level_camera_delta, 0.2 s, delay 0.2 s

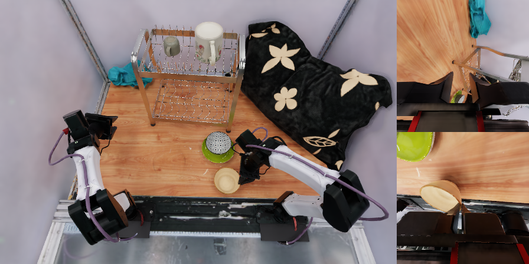R 158 876 291, -21 98 3, 96 21 -19, 5. L -360 754 498, -5 57 82, 22 -79 57, 44. Camera 942, -1 86 51, 100 2 0

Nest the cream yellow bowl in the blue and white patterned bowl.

R508458495493508494495 L500500500500500500501
